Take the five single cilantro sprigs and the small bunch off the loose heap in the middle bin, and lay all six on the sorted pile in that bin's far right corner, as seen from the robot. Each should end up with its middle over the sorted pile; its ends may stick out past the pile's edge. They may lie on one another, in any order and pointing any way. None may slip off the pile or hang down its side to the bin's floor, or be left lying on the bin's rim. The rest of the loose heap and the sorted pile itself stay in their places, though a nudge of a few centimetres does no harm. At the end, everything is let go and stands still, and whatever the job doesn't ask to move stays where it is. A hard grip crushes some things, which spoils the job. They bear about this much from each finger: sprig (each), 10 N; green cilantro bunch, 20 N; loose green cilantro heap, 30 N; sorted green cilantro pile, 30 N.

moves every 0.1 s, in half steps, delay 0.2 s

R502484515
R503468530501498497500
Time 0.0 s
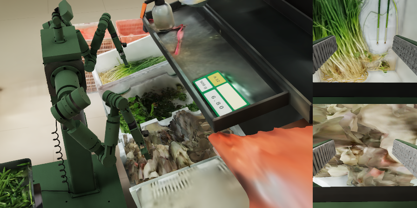C537 R490838593530595510526502403086e447824575 L452835807529595508524501403086e396820797

R510444559502494496500e565462555
R510428579501494497500e588440554
R508432596500492496500
R503444606501492493500
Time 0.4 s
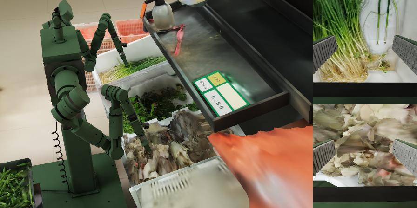C537 R491827605530595511528502404086e456818584 L452835807529595508524501403086e396820797

R493466614502492495500
R488482622502492495500
R486494621500494496500e505478545
R484500622500492496500e507476540
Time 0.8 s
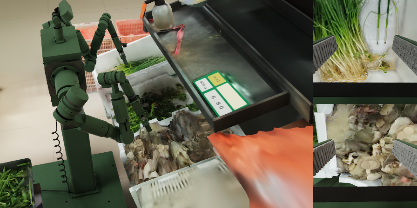C537 R490819630534593513533502406086e464808597 L452835807529595508524501403086e396820797

R485502616500492496500
R484502617501494497500
R483506620501494497500
R484510617500492496500
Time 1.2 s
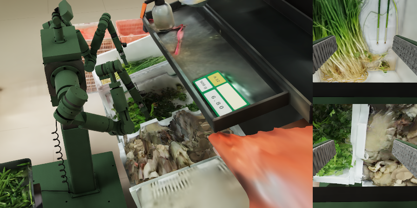C537 R486820660536592516539501408086e464803609 L452835807529595508524501403086e396820797

R483516613500494496500
R483518608501494497500
R490516579
R491510553501498497500
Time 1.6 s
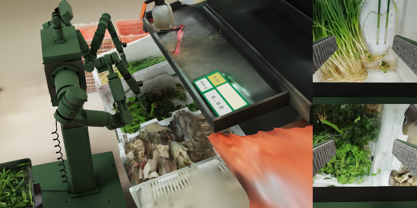C537 R483823682537591518543500410086e461799617 L452835807529595508524501403086e396820797

R494504526e486500515
R498502505e491504508
hold
hold
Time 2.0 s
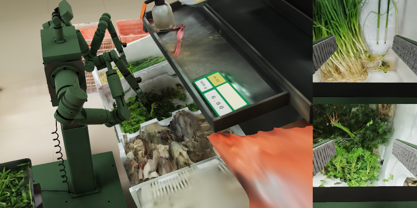C537 R482824688538590519544500410086e459798621 L452835807529595508524501403086e396820797

hold
R504510511499488498494
R509520525497478495494
R518534536497466490486
R525546548497452486490
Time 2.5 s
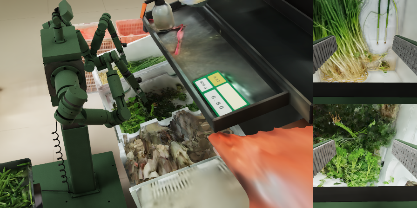C537 R484827693538590523555498417079e461799618 L452835807529595508524501403086e396820797

R528554553496446484484
R530556557496446484490e509518463
R531556554496446484483e507514468
R527558556497444486490
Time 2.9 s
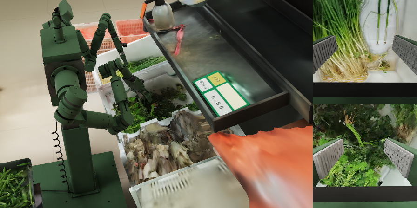C537 R489837704537586535581489442059e464800611 L452835807529595508524501403086e396820797

R528554553495448487485
R527552551497450486492
R522538538498462488490e548450480
R518526524498476492500e560422484
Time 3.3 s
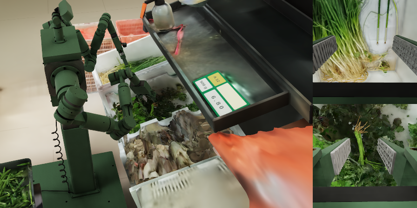C537 R494849717529583547596478481039e469798606 L452835807529595508524501403086e396820797

R514510508498490497500
R508502498
hold
hold
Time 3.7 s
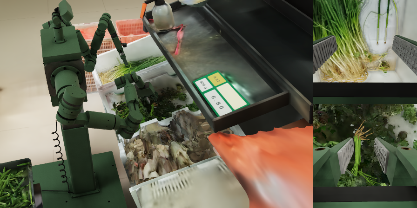C537 R497852720527583549596475491035e475791603 L452835807529595508524501403086e396820797

hold
R500518500
R500536500
R501544497
R501548497e504498495
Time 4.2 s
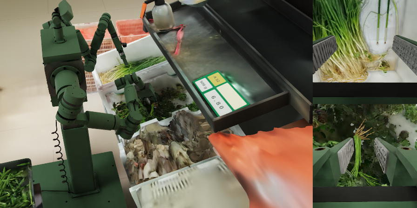C537 R497856720527583549596475491035e475791603 L452835807529595508524501403086e396820797

R499544498500500500492e507490496
R503536498499500498492
R502520499499500498488
R500506500500500500495
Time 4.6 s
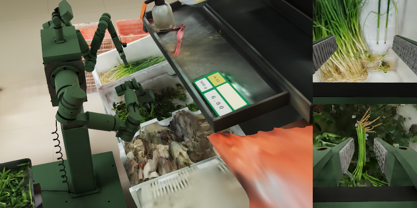C537 R497865720527583549596474491026e475792602 L452835807529595508524501403086e396820797

R500500500500500500489e512482500
R500500500500500500493e513478499
hold
hold
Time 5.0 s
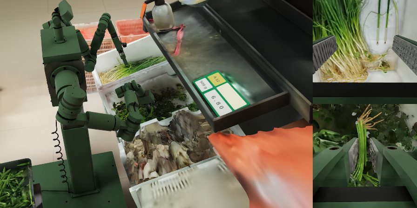C537 R497865720527583549596474491015e476791602 L452835807529595508524501403086e396820797

R500480500
R500458500
R509446500
R518442499501500497500
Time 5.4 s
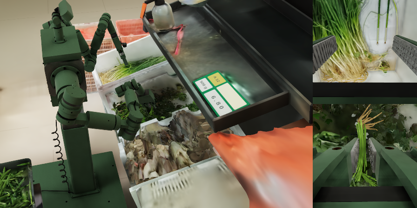C537 R497861720527583549596474491015e477789602 L452835807529595508524501403086e396820797

R545448495507500480500
R566460490512500464500
R558478488508500470500
R550486490506500478500
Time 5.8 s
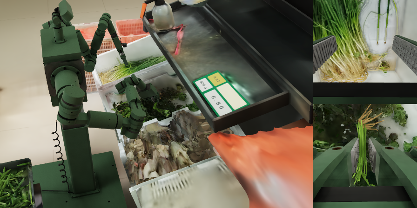C537 R508849719541574553590458489015e479787598 L452835807529595508524501403086e396820797

R527494494503500489500e497514486
R503500498e495510496
hold
hold
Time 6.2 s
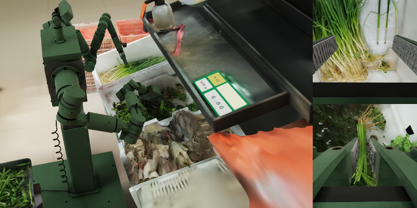C537 R513848718546570555587452488015e479789595 L452835807529595508524501403086e396820797

hold
R518502504502500495500
R538502506503500489500
R561504507506500483500
R581504509508500477500
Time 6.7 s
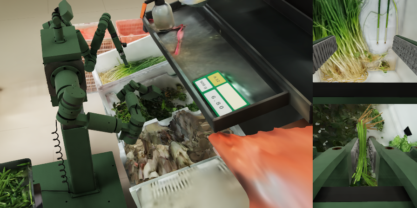C537 R516848718549567556585448488015e478790595 L452835807529595508524501403086e396820797

R573512507505502481500
R559516506505502484500
R541520507502500492500
R529522507
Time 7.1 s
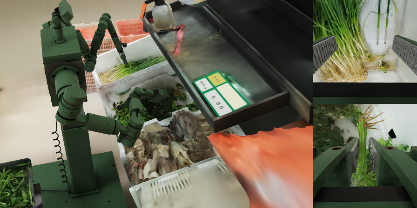C537 R532849721559556559576437484015e477793595 L452835807529595508524501403086e396820797

R527522508
R525524507
R523526508
R520524507
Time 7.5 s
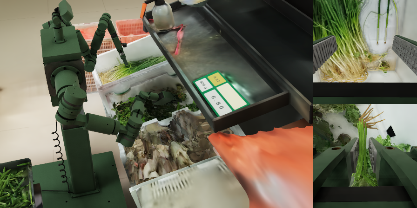C537 R538855722559556559576436484016e475794597 L452835807529595508524501403086e396820797

R511512503500500500515e503490510
R502502499500500500514e507488501
R500498500500500500511
hold
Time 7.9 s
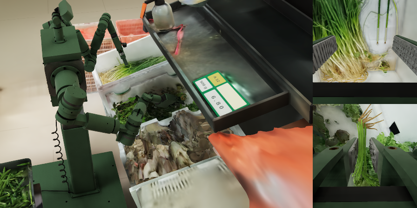C537 R541858723559556558576436485027e475794599 L452835807529595508524501403086e396820797

hold
hold
R484484493
R469470485
R451462475500504504500
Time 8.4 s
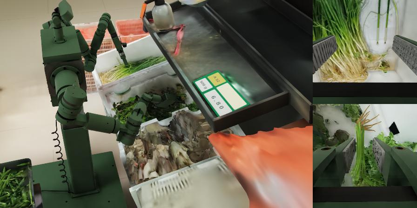C537 R539856722559556558576437484028e476793598 L452835807529595508524501403086e396820797

R436460467501510506500
R421474457504528519500
R407492449505544534500
R398498450506548538500e454548540
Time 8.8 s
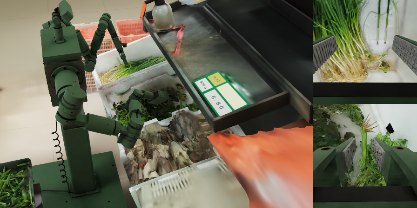C537 R527849714562560551578442474028e475795595 L452835807529595508524501403086e396820797

R398498450505548536500e443554546
R396502451507548537500
R398498450506548536500
R398498450505548536500
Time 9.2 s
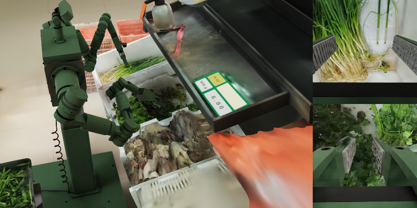C537 R505849702558575531574466442028e466802604 L452835807529595508524501403086e396820797

R398500450507548537500
R404508448506546536500
R404514444505548536500
R411524445506548536500
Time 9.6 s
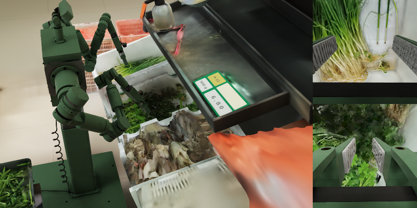C537 R484850689544589514553487416028e456808611 L452835807529595508524501403086e396820797

R418532445505544534500
R440526458503532526500
R459520473503522517500e460524495
R478510485500512509500e474514499
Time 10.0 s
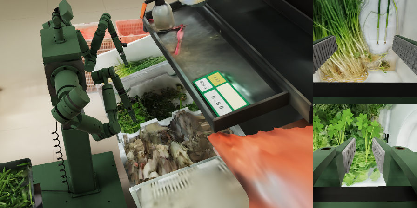C537 R467855678525597507525500403028e446814613 L452835807529595508524501403086e396820797

R492502498
hold
hold
hold
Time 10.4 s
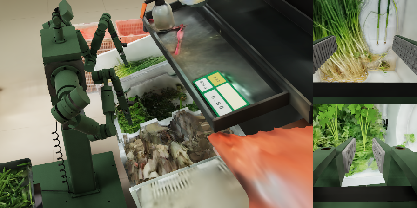C537 R464856676522597506520501402028e442817612 L452835807529595508524501403086e396820797

R500516500
R502532499
R501538497
R501540497
R499536498500498500492
R499532498500498500492
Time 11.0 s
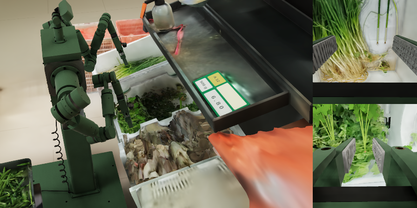C537 R464864677522597506520502402028e441819609 L452835807529595508524501403086e396820797

R501518497500500500487
R501504497500500500495
R500500500500500500491
R500500500500500500495
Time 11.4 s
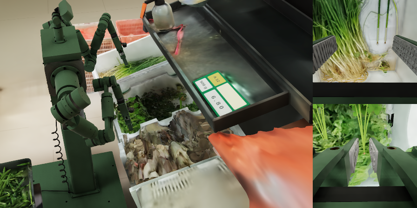C537 R464867676522597506521502402014e440820607 L452835807529595508524501403086e396820797

hold
hold
R500478500
R500456500
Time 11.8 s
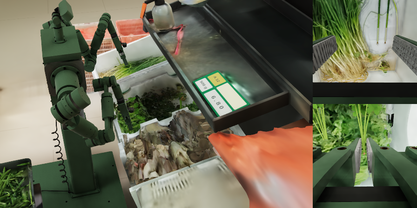C537 R464867676522597506521502402008e441820608 L452835807529595508524501403086e396820797

R499448503
R499448503
R499470503
R501492502
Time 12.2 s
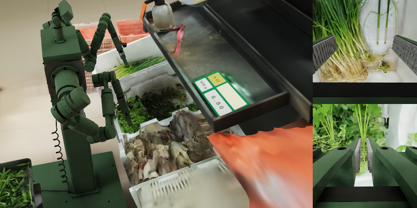C537 R464857676522597506521501402008e442818611 L452835807529595508524501403086e396820797

hold
hold
R517490513501502497500
R533480525501502493500
R560470542500504488500
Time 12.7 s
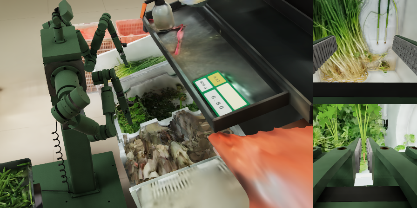C537 R466856677522597506520502402008e444815614 L452835807529595508524501403086e396820797

R585464553501506486500
R600470547501506486500
R613478542502506483500
R616486535502506483500
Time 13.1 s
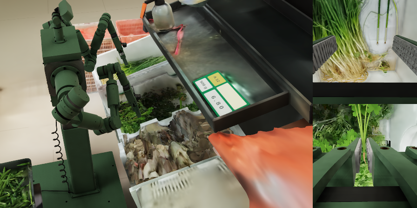C537 R483850687532595506517501401008e450807619 L452835807529595508524501403086e396820797

R621490531500508484500
R621492531500508484500
R621492531502506483500
R621492528502506483500
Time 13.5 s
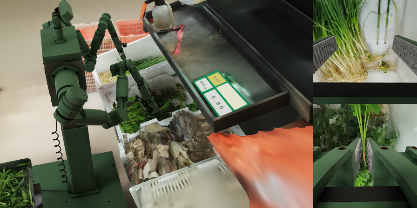C537 R509848695544590505511500401008e457798623 L452835807529595508524501403086e396820797

R621492528500506484500
R617496521500506484500
R615498513500508484500
R586506506500506488500
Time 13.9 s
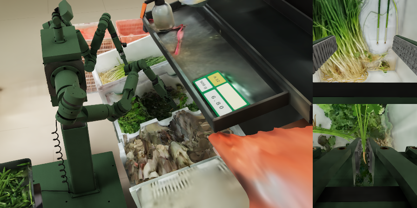C537 R535847701555583504507500400008e460788629 L452835807529595508524501403086e396820797

R558510502501504493500
R539520501
R523524501
R509512500499500498516
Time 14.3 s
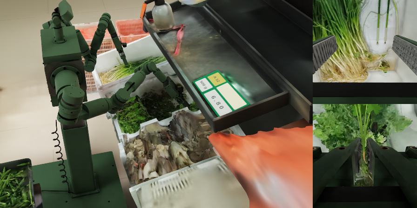C537 R550850702560580503504500400008e458781636 L452835807529595508524501403086e396820797

R500500500499500498516
R500500500500500500512
hold
hold
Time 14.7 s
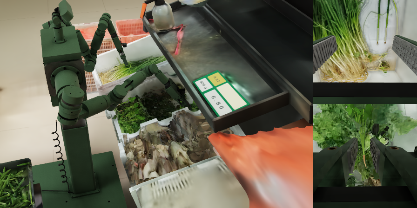C537 R551851702560580502504500400023e455779638 L452835807529595508524501403086e396820797

hold
R478490498
R458480499
R425478497499494507500
R394478496499490514500
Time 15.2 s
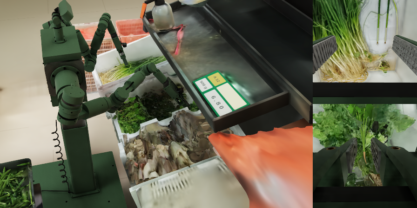C537 R544848702560580502505499400023e458784633 L452835807529595508524501403086e396820797

R385484496498488517500
R374488497496488518500
R373498498496488518500
R371508499497488515500
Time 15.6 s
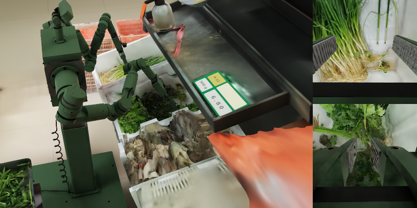C537 R521845700550586504512498401023e459791628 L452835807529595508524501403086e396820797

R373514498497488515500
R375516499498488517500
R375520495496490518500
R372524490496488518500
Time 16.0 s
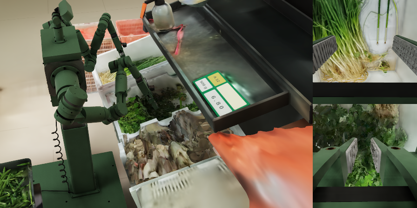C537 R493847700538592506521498402023e453798627 L452835807529595508524501403086e396820797

R382532477498488517505
R392538464498490517505
R424532467498492513500
R447526475498494508500
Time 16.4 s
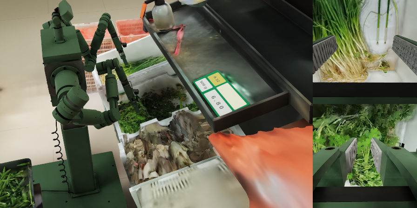C537 R468853695525596507530499404025e446806625 L452835807529595508524501403086e396820797

R473514485e503508489
R494502497e511498496
hold
hold
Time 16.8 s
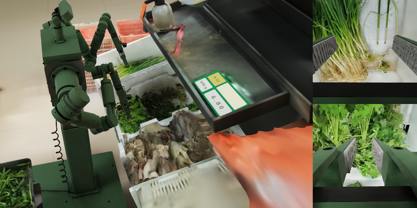C537 R461857691522597506532499405026e444810622 L452835807529595508524501403086e396820797

hold
R500516500
R500532500
R501538497
R501538497
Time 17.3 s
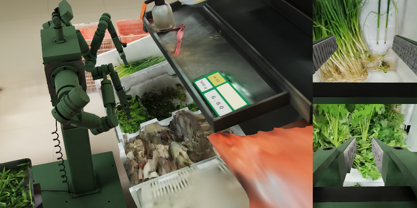C537 R461860692522597507532499405026e444810621 L452835807529595508524501403086e396820797

R499536498498500501495
R499534498498500501495
R502518499500500500489
R502504499500500500493
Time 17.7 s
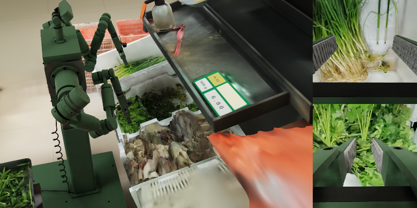C537 R461868692521597506532499405021e443812619 L452835807529595508524501403086e396820797

R500500500500500500490
R500500500500500500494e511496499
Re512494498
hold
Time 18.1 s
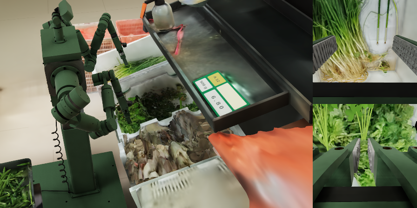C537 R461868691521597506532499405008e443813618 L452835807529595508524501403086e396820797

R500478500
R500456500
R499448503
R499446503
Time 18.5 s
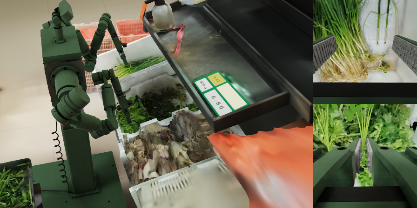C537 R461864691521598506532499405008e444811619 L452835807529595508524501403086e396820797

R499472503
R501492502
hold
hold
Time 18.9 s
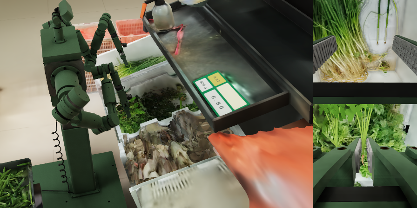C537 R461857691521597506532499405008e446808622 L452835807529595508524501403086e396820797

R517490509501500497500
R535482517502500495500
R565470530503498489500
R589464539506498485500
R603470536507498484500
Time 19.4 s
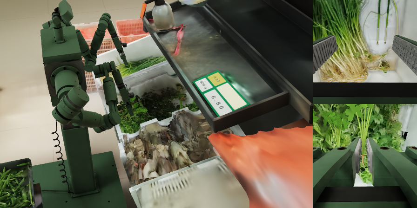C537 R472852696527596508533499406008e450804623 L452835807529595508524501403086e396820797

R613478533506498485500
R617486528506500485500
R619490527507500484500
R619492527505498484500
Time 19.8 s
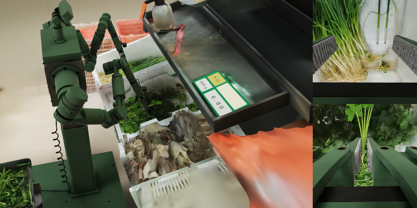C537 R493849703536592513534500406008e457798624 L452835807529595508524501403086e396820797

R620492526505498484500
R619490527506500485500
R619492527506500485500
R613496533506498485500e498470524
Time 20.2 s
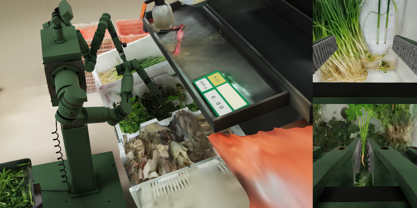C537 R519847710547587517535500406008e461791625 L452835807529595508524501403086e396820797

R607500534506500485500e489470534
R576506528506500490500
R555510520503500494500
R537518513
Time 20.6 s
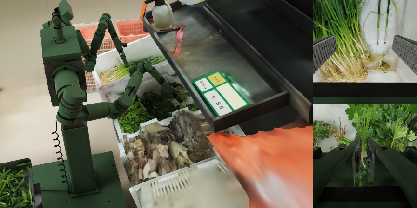C537 R541848717555581522536500407008e461785630 L452835807529595508524501403086e396820797

R523522508
R511510503500500500516
R503498501500500500516
R501496502500500500512
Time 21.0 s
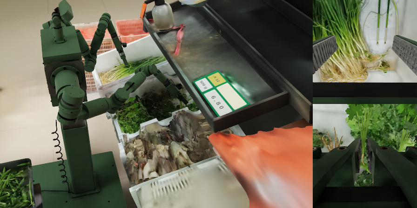C537 R546852718556580522537500407011e457781636 L452835807529595508524501403086e396820797

hold
R503496501
hold
hold
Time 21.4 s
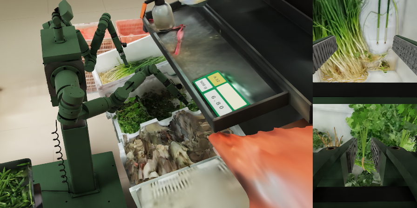C537 R546852719556580522537500407022e458781635 L452835807529595508524501403086e397820797

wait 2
R483490494 L498486485
R465482487 L498470471
R438480475501500502500 L502454442501498502488
R413478464498502505500 L503444416502498503488
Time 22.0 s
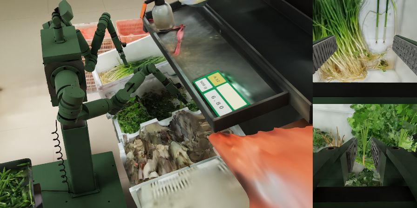C537 R542849717556580522536500407022e460785631 L451832804529595508524501403086e401818794

R401478459498502508508 L511454397501500502483
R396476458499502507508 L514466386501500502494
R398470454499502507510e479546480 L513484385502500503489
R402466452498502508507e474538491 L513496385504500502492
